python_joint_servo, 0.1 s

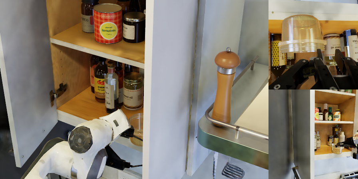R joints 1 -35 -2 -134 5 165 -3, 567 -9 643, 90 2 -43, 1 100 7, 31. Camera -597 -506 1503, 81 32 -50, 36 -93 0
arm.servo_j([0.017, -0.609, -0.035, -2.339, 0.094, 2.879, -0.049])
arm.gripper.move(0.031)

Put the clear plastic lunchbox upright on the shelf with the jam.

arm.servo_j([0.054, -0.525, -0.069, -2.303, 0.088, 3.002, -0.103])
arm.gripper.move(0.030)
